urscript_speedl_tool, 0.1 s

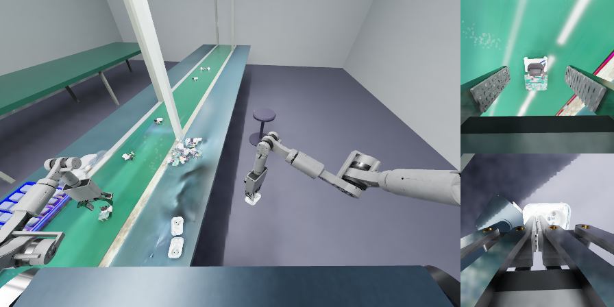R 101 694 396, -4 100 -1, 66 3 75, 1. L -667 761 386, 0 100 0, 95 1 30, 79. Base. Camera 815, 0 70 71, 100 1 0

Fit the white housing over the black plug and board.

speedl(in_tool([0.000, 0.000, 0.000, 0.00, 0.00, 0.00]), a=5) # right
rq_move(255) # right
speedl(in_tool([0.037, -0.021, -0.078, 0.03, 0.10, 0.01]), a=5) # left
rq_move(1) # left
set_base([0.000, 0.000, 0.00])
